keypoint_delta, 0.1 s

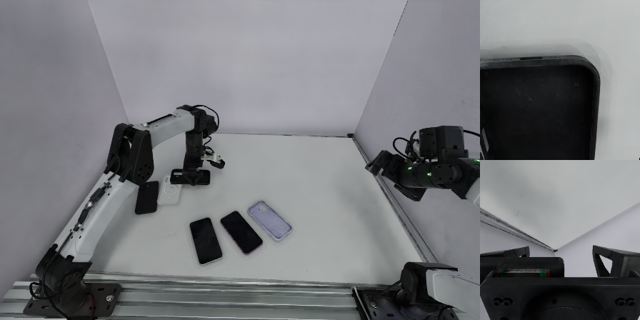R 417 450 464, -3 71 70, -84 -40 37, 99. L -163 610 632, -10 99 -5, 6 -5 -100, 96. Camera 652, 1 65 76, 100 -2 0

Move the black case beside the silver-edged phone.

R500500500 L502521505498506506491495515
